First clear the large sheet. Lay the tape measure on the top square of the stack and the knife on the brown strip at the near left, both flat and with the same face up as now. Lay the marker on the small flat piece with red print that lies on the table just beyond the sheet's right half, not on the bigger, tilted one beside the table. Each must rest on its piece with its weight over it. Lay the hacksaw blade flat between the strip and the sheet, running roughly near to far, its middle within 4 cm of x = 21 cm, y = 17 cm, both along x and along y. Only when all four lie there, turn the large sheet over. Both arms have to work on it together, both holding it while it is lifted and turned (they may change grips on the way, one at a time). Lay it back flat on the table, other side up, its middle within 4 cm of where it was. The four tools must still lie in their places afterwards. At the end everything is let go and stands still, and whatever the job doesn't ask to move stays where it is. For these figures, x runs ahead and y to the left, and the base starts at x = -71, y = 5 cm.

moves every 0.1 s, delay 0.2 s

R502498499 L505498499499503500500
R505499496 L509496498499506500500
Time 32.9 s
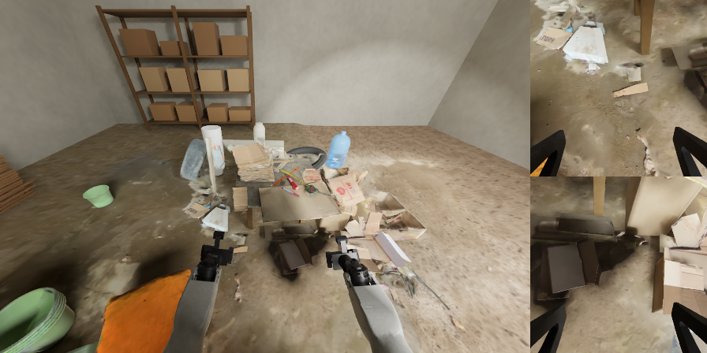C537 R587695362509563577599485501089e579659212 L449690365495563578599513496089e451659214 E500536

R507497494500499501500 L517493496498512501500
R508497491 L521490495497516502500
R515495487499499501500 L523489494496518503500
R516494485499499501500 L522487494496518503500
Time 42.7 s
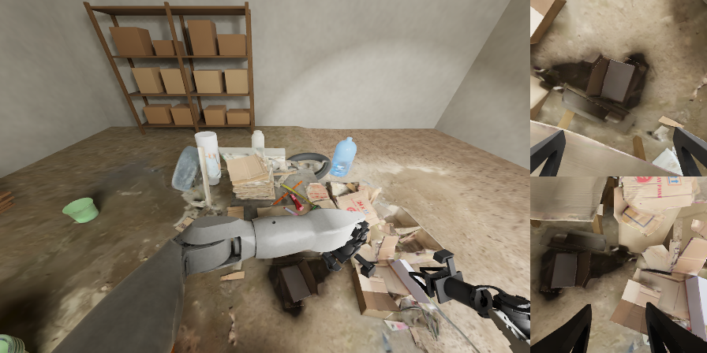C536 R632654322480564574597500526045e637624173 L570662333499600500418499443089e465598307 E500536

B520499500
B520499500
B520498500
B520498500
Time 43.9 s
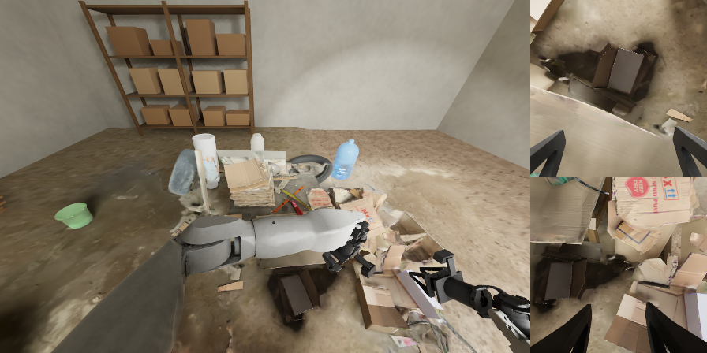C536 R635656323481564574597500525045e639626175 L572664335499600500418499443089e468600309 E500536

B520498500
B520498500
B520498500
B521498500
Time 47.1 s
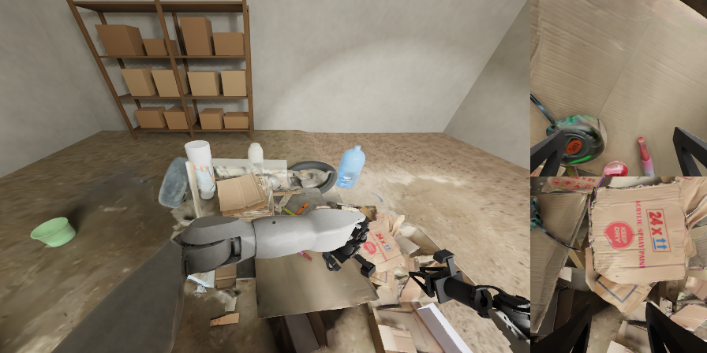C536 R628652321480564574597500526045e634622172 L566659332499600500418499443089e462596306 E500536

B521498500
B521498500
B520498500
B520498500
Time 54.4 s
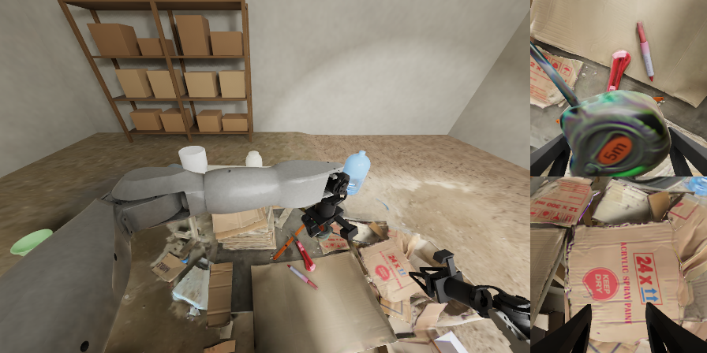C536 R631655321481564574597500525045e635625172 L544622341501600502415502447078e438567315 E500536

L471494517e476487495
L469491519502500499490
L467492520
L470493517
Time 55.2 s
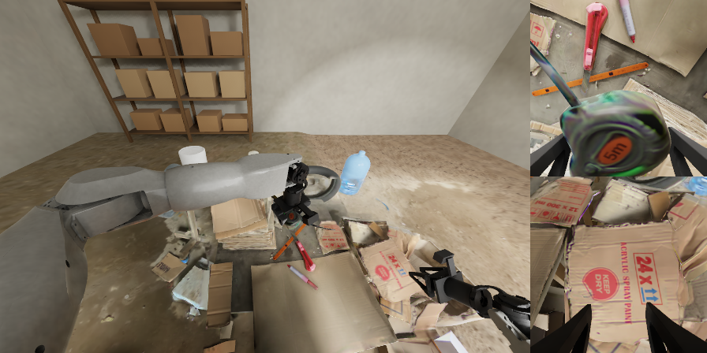C536 R631655321481564574597500525045e635625172 L521623353502600502415503448078e420564310 E500536

L467493520
L470493518
L468493519502500500490
L467493519
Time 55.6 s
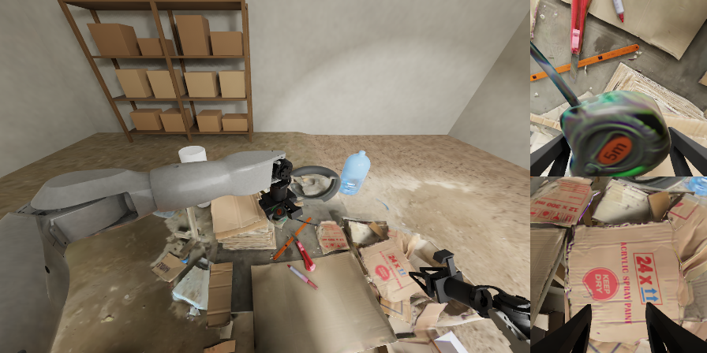C536 R631655321481564574597500525045e635625172 L510623359503600502415503448078e413564307 E500536

L469493518
L467493519
L466493520
L470493518e486501491
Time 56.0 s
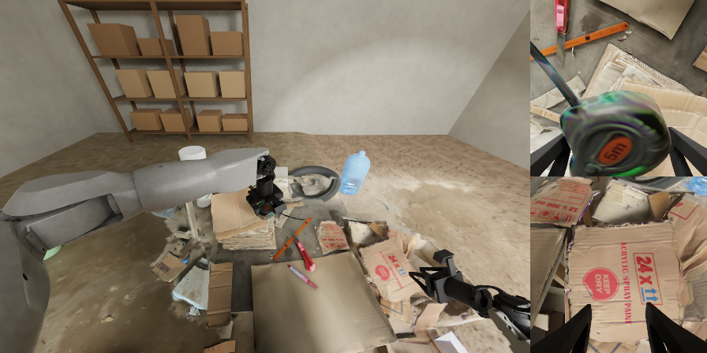C536 R631655321481564574597500525045e635625172 L499624364503600502414504448078e407563303 E500536

L468493519502499500490e486502491
L467494519
L469497515
L467496517
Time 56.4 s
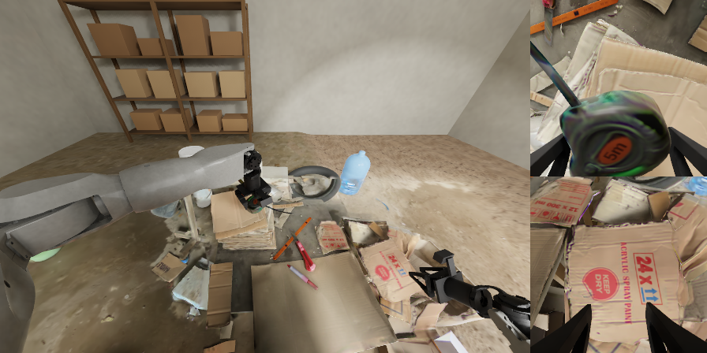C536 R631655321481564574597500525045e635625172 L488622371504600504414505449078e403564300 E500536

L467495518501500500490
L471495517
L473502515
L478506513
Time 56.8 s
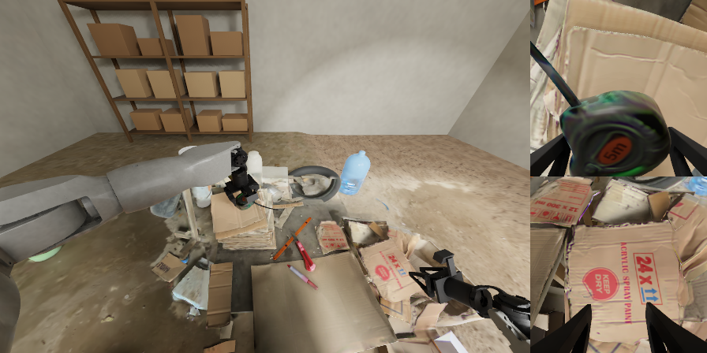C536 R631655321481564574597500525045e635625172 L477623377504600504414505449078e399564298 E500536

L481508510
L487505506
L492505504
L495505504e499508498
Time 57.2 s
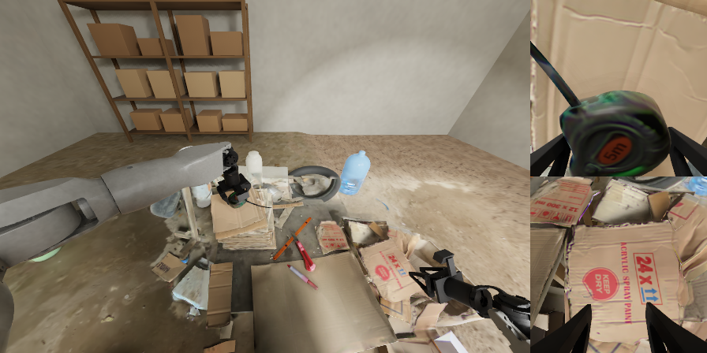C536 R631655321481564574597500525045e635625172 L469627381504600504414506448078e397565296 E500536

L497506503e500509498
L497504503
L497505501
L498500502
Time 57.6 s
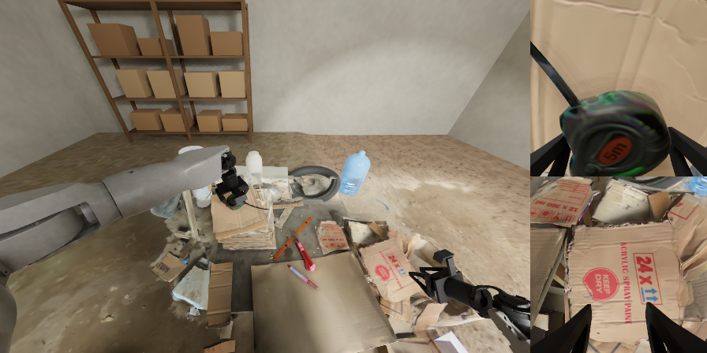C536 R631655321481564574597500525045e635625172 L468630382504600504415506448078e397568296 E500536

L499500502
L499500503
L499500503
L499499502
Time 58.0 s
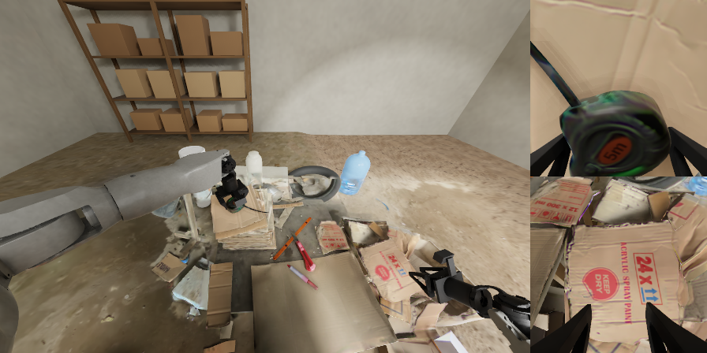C536 R631655321481564574597500525045e635625172 L467634381504600504415506448078e397569295 E500536

L499497502
L499496502
L500496501
L500496501
L499497501
L500498501
hold
L500499500500501499514
L500499500500501499513
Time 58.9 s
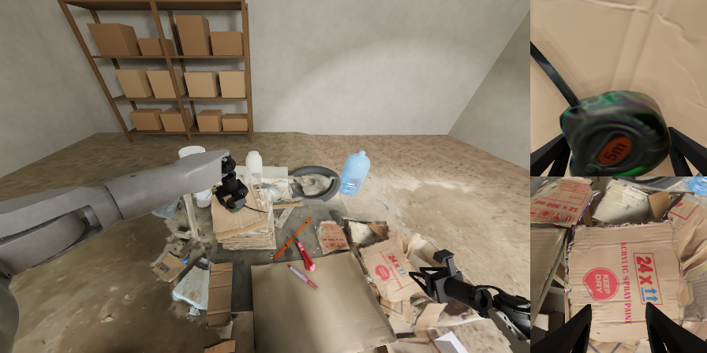C536 R631655321481564574597500525045e635625172 L467634382504600504415506448078e397569295 E500536

L499499500500500500512
hold
hold
hold
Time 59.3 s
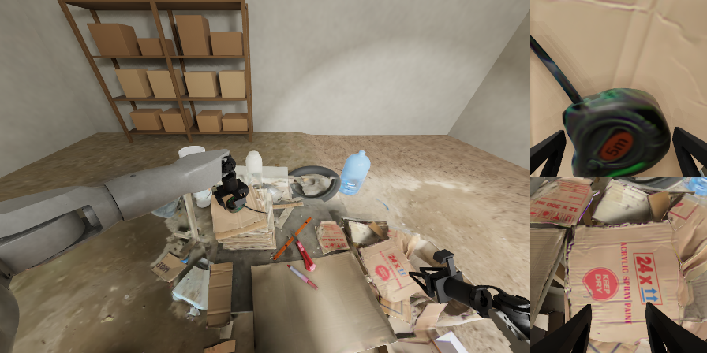C536 R631655321481564574597500525045e635625172 L467633382504600505414506449088e397569295 E500536

hold
L500493500
L500486500
L505471499
L511457498
L524464494501502499500
L532479491501503500500
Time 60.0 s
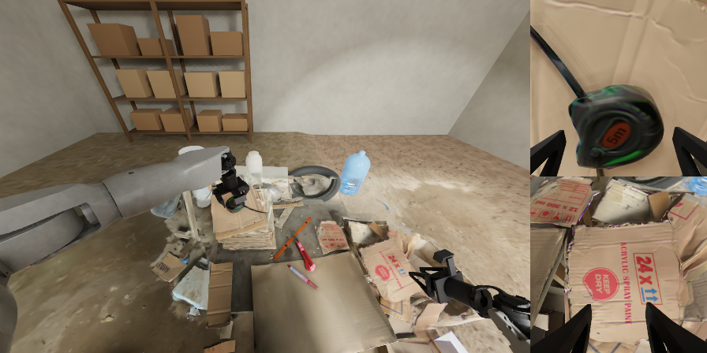C536 R631655321481564574597500525045e635625172 L468628381503600503414505449088e397568296 E500536

L532493488
L535501485499503500494
L535501486499503500494
L532501487499503501500
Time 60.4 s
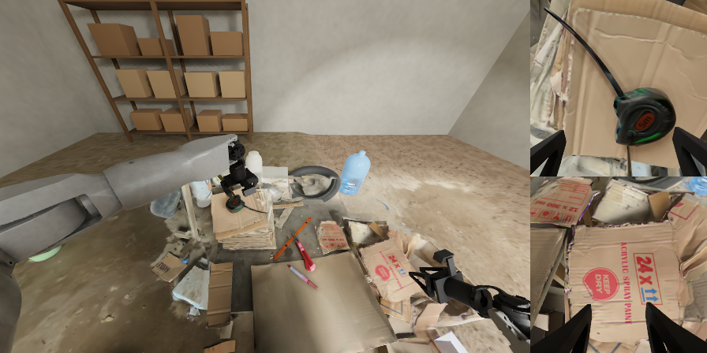C536 R631655321481564574597500525045e635625172 L478618379504600506413507450088e400564298 E500536

L534501486499503501500
L536501485499503501500e517495511
L533501487499503500500e516494510
L534500487500504500493
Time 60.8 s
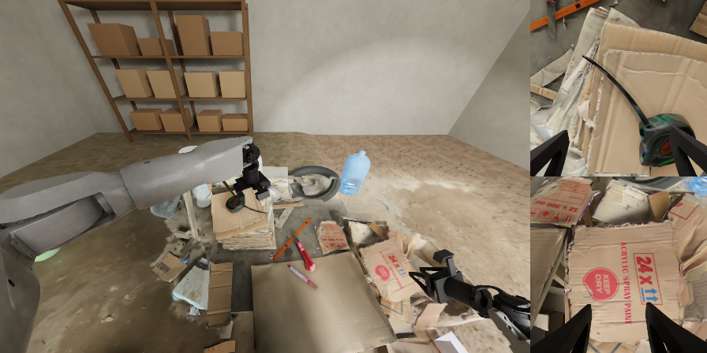C536 R631655321481564574597500525045e635625172 L490619374504600504412505453083e405564302 E500536

L536496488500503500493
L533497489
L535501487500503501500
L535504486500504501500
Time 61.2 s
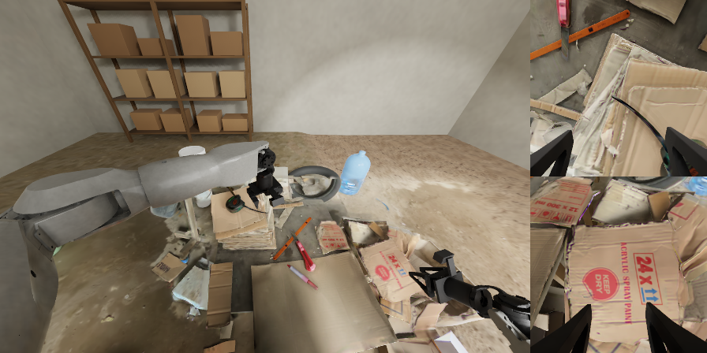C536 R631655321481564574597500525045e635625172 L502620369503600503410504456076e411564306 E500536

L532504487500504501500
L533509487499503500493
L532514487499503501493
L529515487499503501495
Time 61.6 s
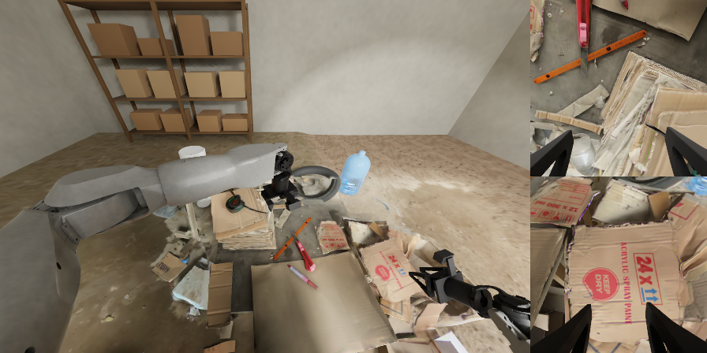C536 R631655321481564574597500525045e635625172 L515620364503600503409504459075e419564309 E500536

L528521487499504501500
L528525488500503501500
L524524490500503501500
L523528489499503500492
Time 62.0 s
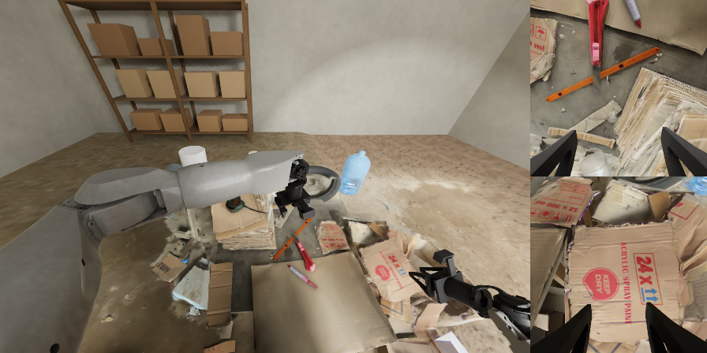C536 R631655321481564574597500525045e635625172 L526626360502600502407503463069e427567312 E500536

L521530490499503500492
L516531492
L515533491499503501500e515527498
L514534492499503501500e516531496
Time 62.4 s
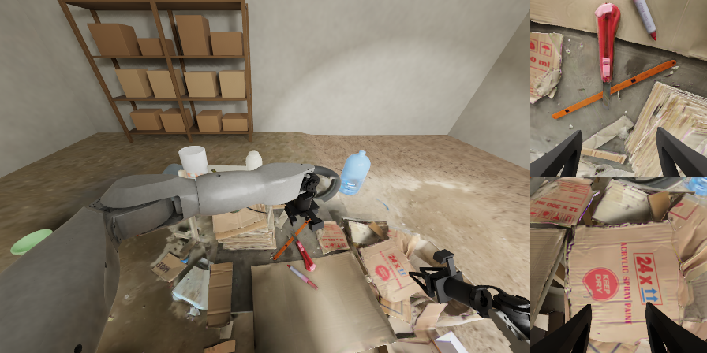C536 R631655321481564574597500525045e635625172 L534636357502600502406502466061e434572313 E500536

L512536491498503501500
L511531491498503500494
L510524495499502500494
L507518497
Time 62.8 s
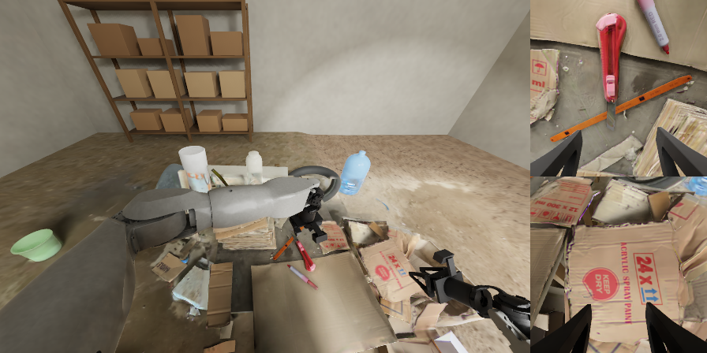C536 R631655321481564574597500525045e635625172 L539648354501600501405501469060e439581312 E500536

L506515498e507519495
L505513496500502500500e505520494
L503514494
L502511495
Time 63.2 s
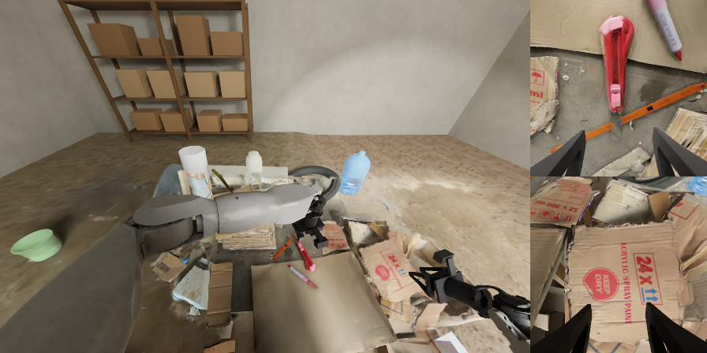C536 R631655321481564574597500525045e635625172 L541654354501600502405501470055e442585311 E500536

L503508498
L503508499
L504509498
L503509497e505511496
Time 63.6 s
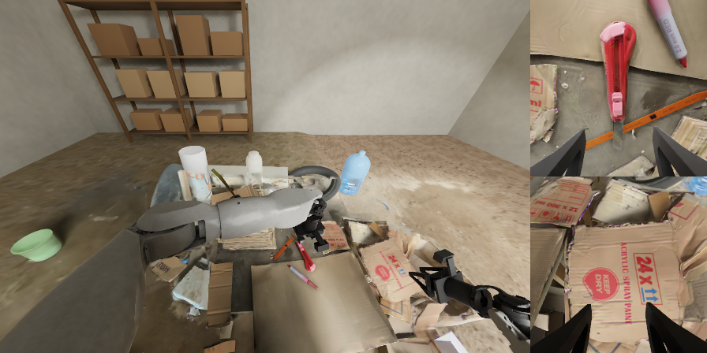C536 R631655321481564574597500525045e635625172 L542657353501600501404501471055e443589310 E500536

L502506497e503510497
L501505497
L500502498
hold
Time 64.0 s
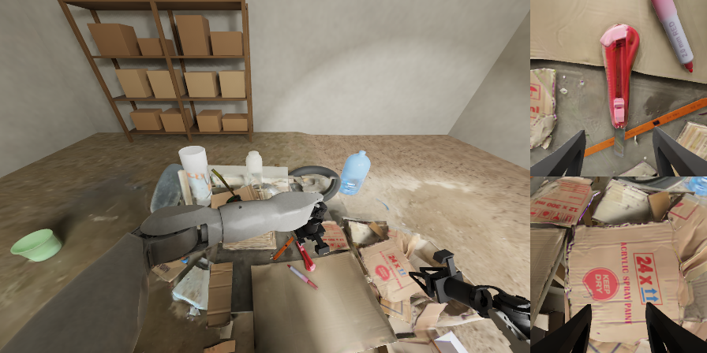C536 R631655321481564574597500525045e635625172 L543660352500600501404501471055e444591309 E500536

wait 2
L501507499500502501500
L502514498
L503525497500502501500
L503534494
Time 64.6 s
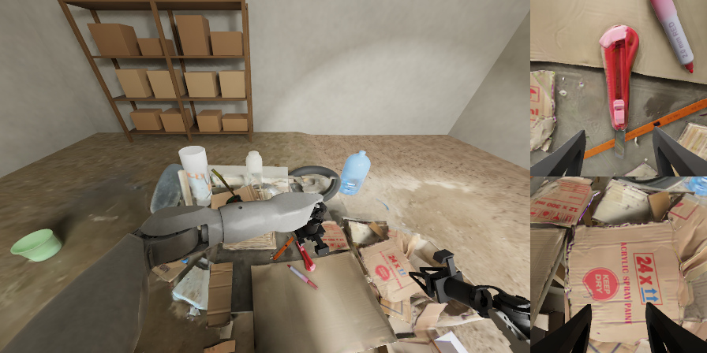C536 R631655321481564574597500525045e635625172 L543661352500600501404500472055e444592309 E500536

L502534493498502501500e509525490
L502520495e506521490
L502517495
L501516497
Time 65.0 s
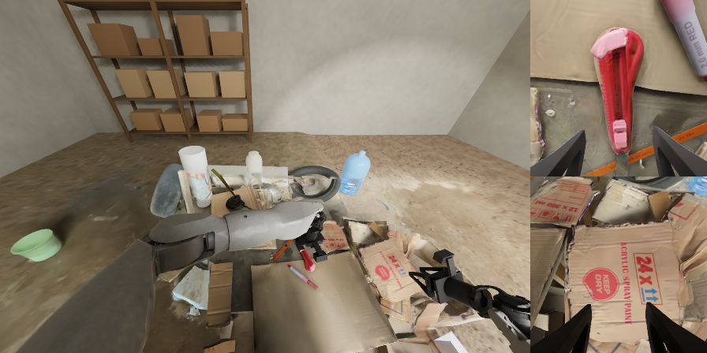C536 R631655321481564574597500525045e635625172 L543671351498600501403499475055e447597307 E500536

L501514500
L501512500
L500512498e503513493
L500511498e502514492
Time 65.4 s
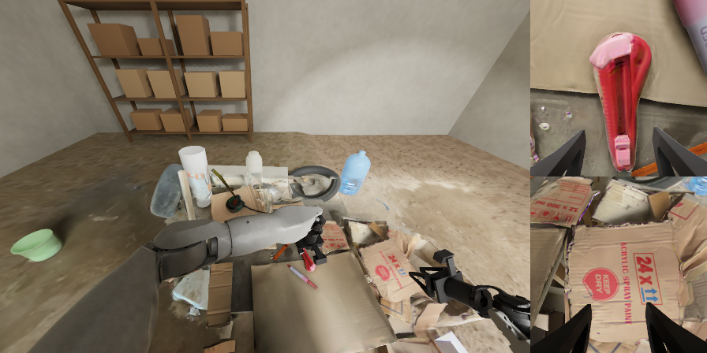C536 R631655321481564574597500525045e635625172 L544676351499600500403499474055e448601305 E500536

L501512496
L501510497
L501506499
L501504499
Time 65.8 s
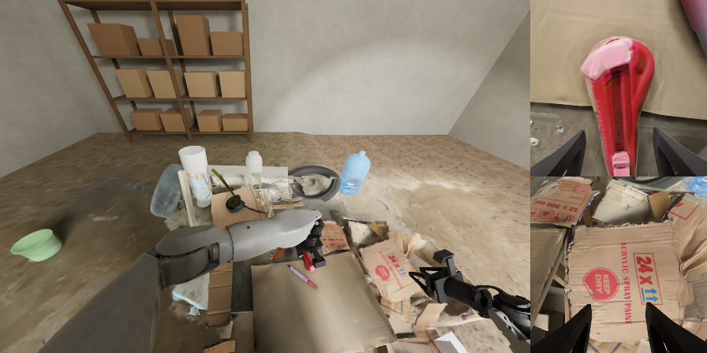C536 R631655321481564574597500525045e635625172 L543680351498600500403498475055e449605303 E500536

L501504499
L501503499500500500460
L501502499500500500460
L501502499500500500460
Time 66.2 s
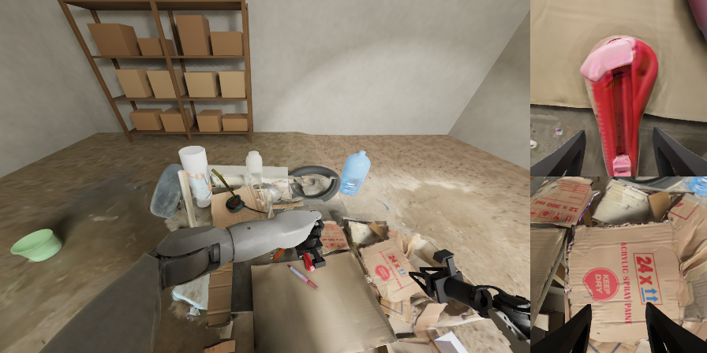C536 R631655321481564574597500525045e635625172 L544681351499600500403499475048e449605303 E500536

L501502499500500500470
L501502500500500500470
L501502499500500499470
Le500505497
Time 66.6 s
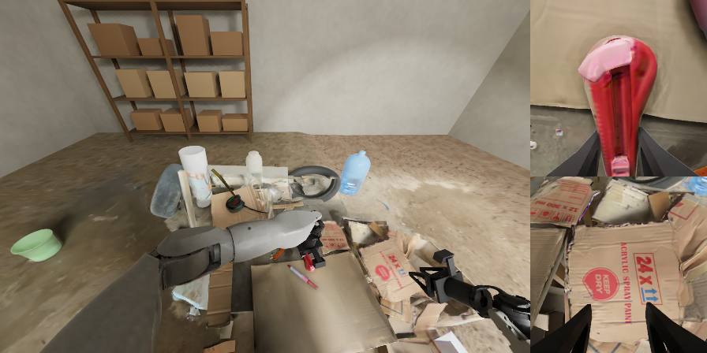C536 R631655321481564574597500525045e635625172 L544681351498600500403498475031e450605303 E500536

hold
L499503498
hold
hold
hold
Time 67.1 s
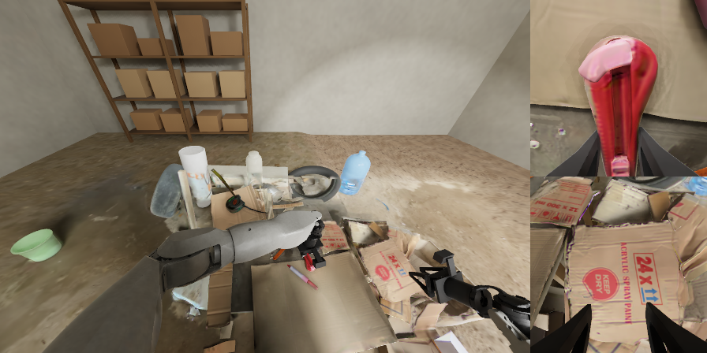C536 R631655321481564574597500525045e635625172 L544681351499600500403499475031e450606302 E500536

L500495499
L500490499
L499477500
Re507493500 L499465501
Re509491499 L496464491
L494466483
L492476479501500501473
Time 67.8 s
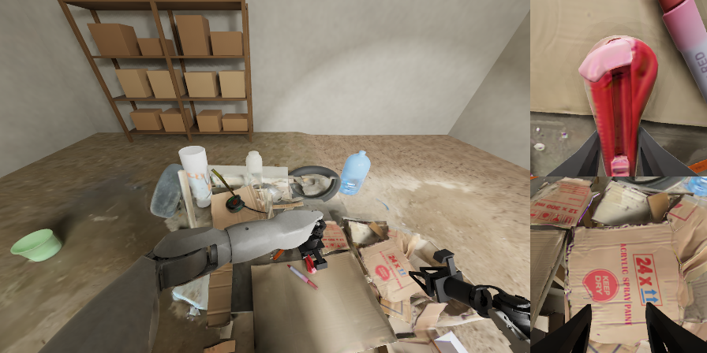C536 R631654321481564574597500525045e635624172 L544676347499600498403498476029e447605302 E500536

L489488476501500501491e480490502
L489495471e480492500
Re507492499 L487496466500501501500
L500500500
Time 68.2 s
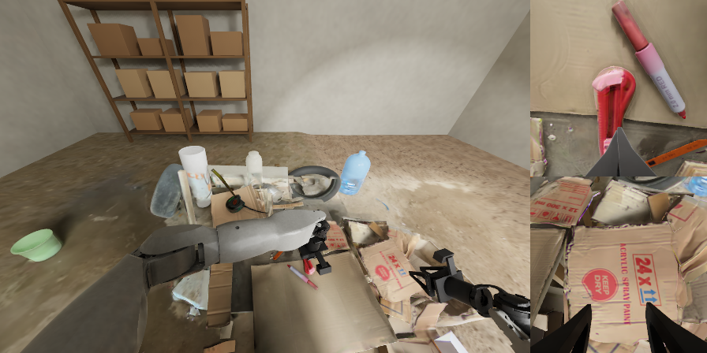C536 R631654321481564574597500525045e637622172 L542669337499600500403499476000e441603303 E500536

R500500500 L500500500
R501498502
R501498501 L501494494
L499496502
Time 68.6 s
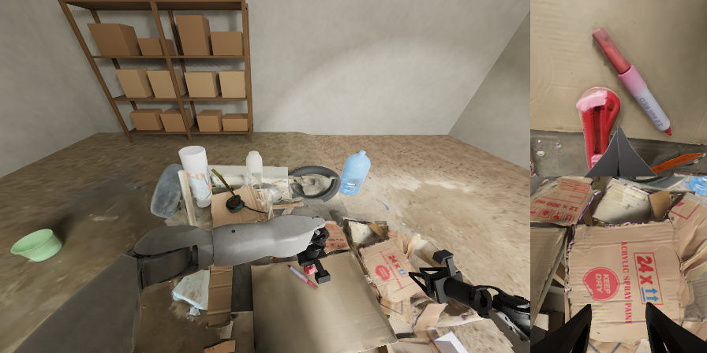C536 R631655320481565574597500525045e638621172 L541670333499600500403499477000e438602302 E500536

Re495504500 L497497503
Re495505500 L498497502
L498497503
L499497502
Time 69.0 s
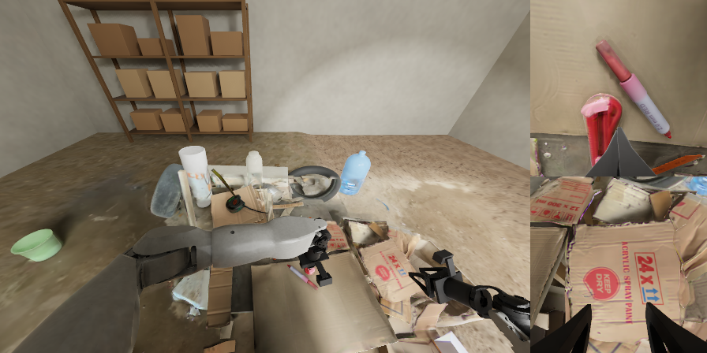C536 R630655320481565574597500526045e638621172 L541669331499600500403499477000e438602302 E500536

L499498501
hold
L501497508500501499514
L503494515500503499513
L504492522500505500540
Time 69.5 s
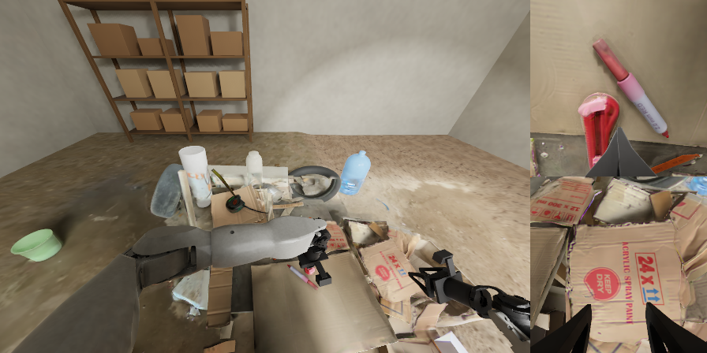C536 R630655320480565574597500526045e638622172 L541669332499600500403499477000e438602303 E500536

L506489525501505500530
L508488521501504499518
L507491516501503499500
L505494513501503499500
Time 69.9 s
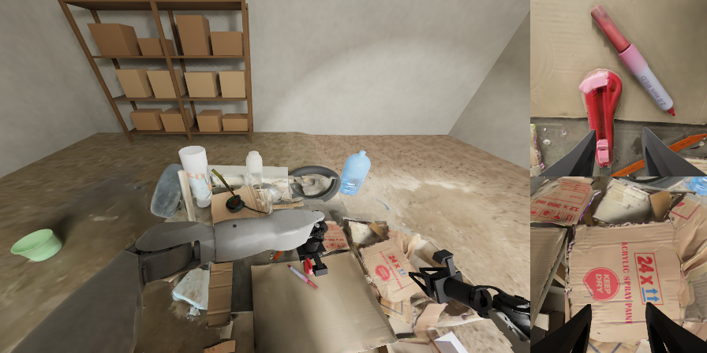C536 R631655320481565574597500525045e638622172 L541667339498600499402498482039e440600304 E500536

L504496509
L505495507500502499514
L505495507500502499514
L505495508500502500508
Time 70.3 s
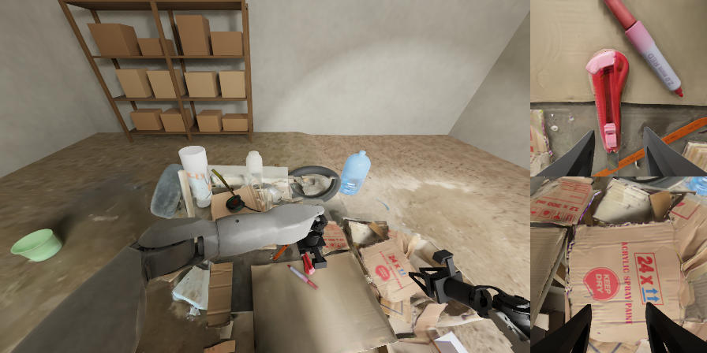C536 R631655320481565574597500525045e637622172 L541666343499600500401499485043e442599305 E500536

L504495508e505491505
L505494508501502499500e504491505
L504494507
L502497503
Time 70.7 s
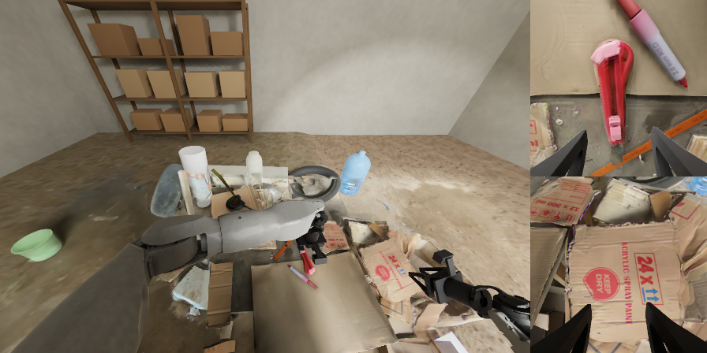C536 R631655320481565574597500525045e637622172 L543665346499600499401499486053e443597306 E500536

L502499500
L502499500
L502499500
L502499500
L502499500
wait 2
